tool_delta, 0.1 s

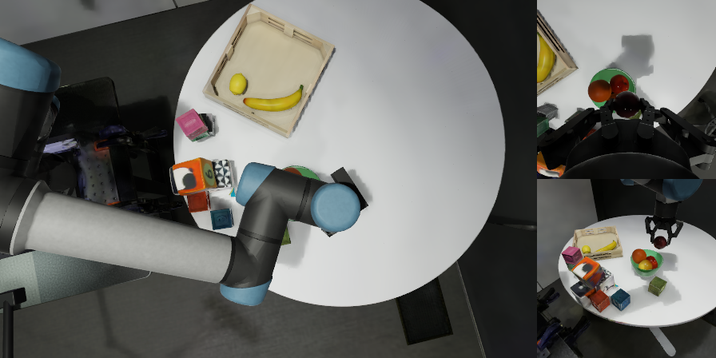R 107 801 -1, 0 100 0, 54 0 -84, 50. Camera 990, 0 100 8, 100 0 0

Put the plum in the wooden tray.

R500501497500500500460
